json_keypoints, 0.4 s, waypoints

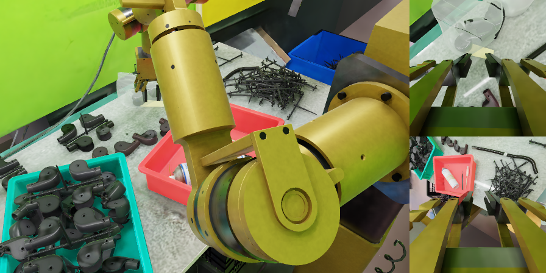R 314 -185 327, 4 39 -92, 36 -87 -35, 24. L 615 88 51, 36 -20 -91, -58 -81 -5, 30. Camera -78 635 670, 48 -56 -67, -76 -65 1
{"right": {"points": [309.8, -231.7, 437.8, 306.3, -166.0, 335.0, 322.1, -204.6, 319.4]}, "left": {"points": [572.0, 112.2, 160.3, 600.5, 67.9, 49.6, 629.6, 108.2, 52.1]}}

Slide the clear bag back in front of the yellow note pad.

{"right": {"points": [309.8, -231.8, 437.9, 306.0, -165.5, 335.3, 322.3, -205.2, 319.3]}, "left": {"points": [537.7, 225.8, 234.5, 558.0, 198.9, 116.6, 586.0, 239.7, 122.7]}}
